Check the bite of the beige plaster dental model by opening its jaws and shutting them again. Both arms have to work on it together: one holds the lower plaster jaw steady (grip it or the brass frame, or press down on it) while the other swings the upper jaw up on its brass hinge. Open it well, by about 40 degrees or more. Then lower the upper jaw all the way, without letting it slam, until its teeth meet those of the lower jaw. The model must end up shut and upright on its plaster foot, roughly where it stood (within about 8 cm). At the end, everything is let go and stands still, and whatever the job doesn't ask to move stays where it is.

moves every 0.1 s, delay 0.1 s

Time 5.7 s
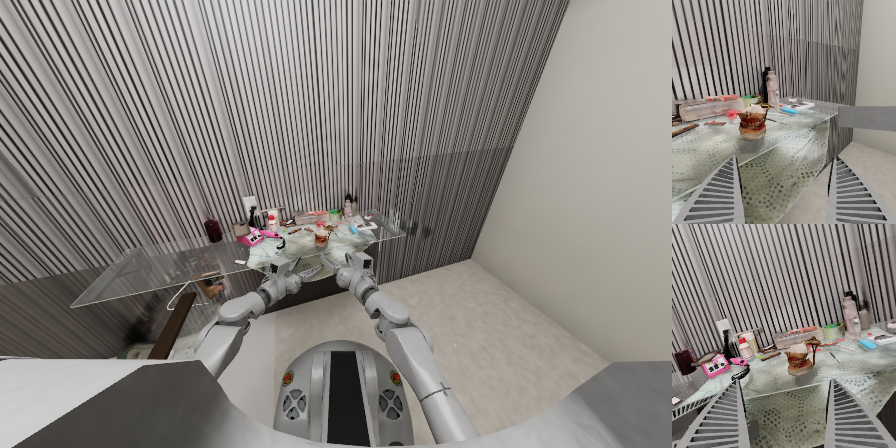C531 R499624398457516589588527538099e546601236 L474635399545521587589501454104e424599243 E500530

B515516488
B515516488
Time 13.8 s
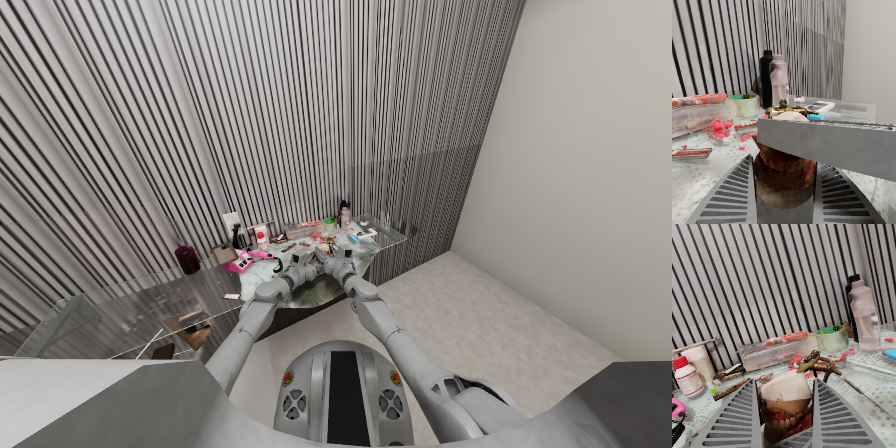C531 R486635424457515589588528538063e541597267 L485646423545521587589501454070e432597272 E500530

R499498499495500503490
R499497499494500504490e506502499
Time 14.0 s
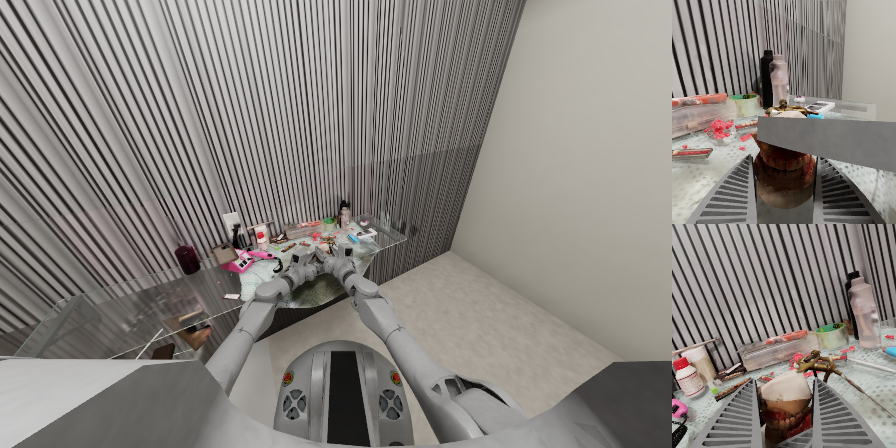C531 R486634424457517588588531537063e542598267 L485646423545521587589502454070e432597272 E500530

R499496499492499504490e507502501
R499497499491498504490
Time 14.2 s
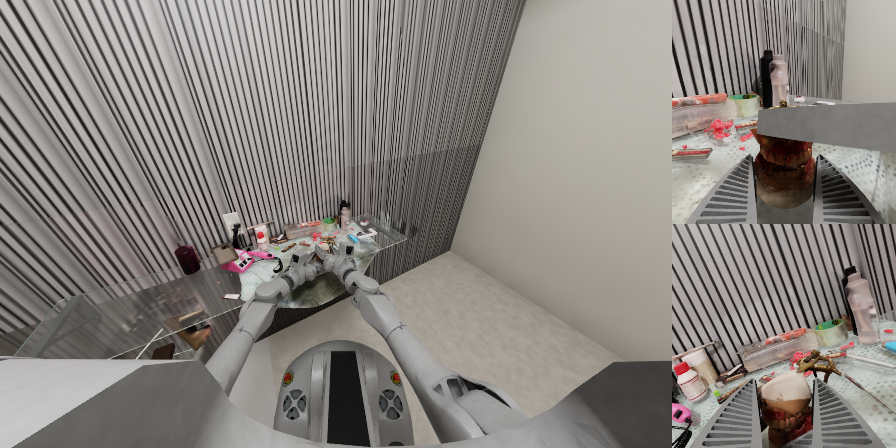C531 R486634424456520588587536535063e542598267 L485646423545521587589502454070e432597272 E500530

R499496500491499505490
R499495500490499505490
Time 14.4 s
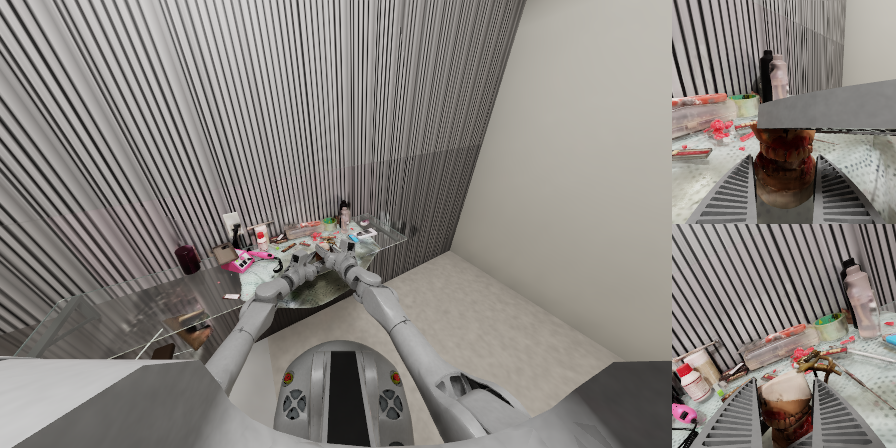C531 R486633424455523586585539534063e543598267 L485646423545521587589502454070e432597272 E500530

R499495500489499506490
R499494500488499506490
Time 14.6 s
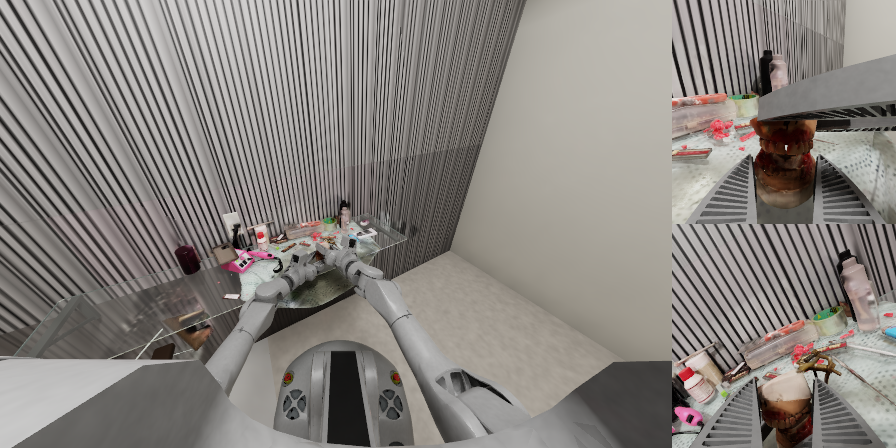C531 R487632424453528584583546531063e543597269 L485646423545521587589502454070e432597272 E500530

R499494501488499507490
R499494501488499507490e503494518
